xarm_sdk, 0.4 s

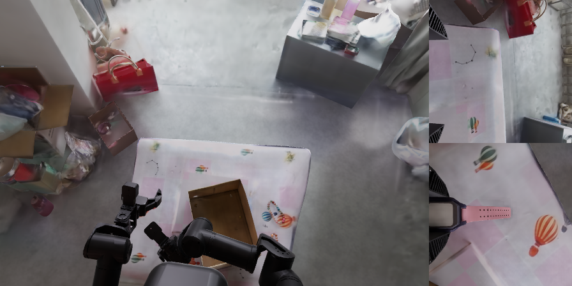R 269 135 101, 21 28 -94, 80 -60 0, 42. L 469 227 204, 80 -12 -58, -14 -99 2, 94. Camera 78 -49 1401, 45 2 -89, 8 -100 1
right.set_servo_cartesian([268.5, 134.7, 101.2, -180.0, -20.8, 53.4])
right.set_gripper_position(380)
left.set_servo_cartesian([469.0, 227.5, 204.2, 178.4, -54.2, -6.7])
left.set_gripper_position(850)

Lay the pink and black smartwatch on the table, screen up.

right.set_servo_cartesian([262.7, 125.0, 37.9, -179.9, -19.5, 55.3])
right.set_gripper_position(0)
